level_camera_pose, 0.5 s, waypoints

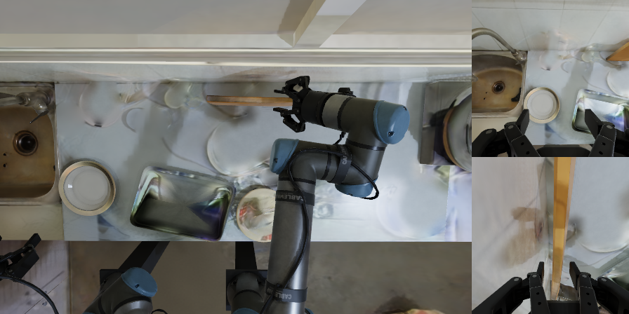R 115 761 80, -56 80 21, -1 25 -97, 44. L -491 603 -236, 4 89 45, 100 -4 -1, 88. Camera 1007, 0 100 -10, 100 0 0
R529690270444580521499525403044 L377651191504589545600496499088

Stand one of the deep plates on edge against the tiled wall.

R529687277444561556500567426044
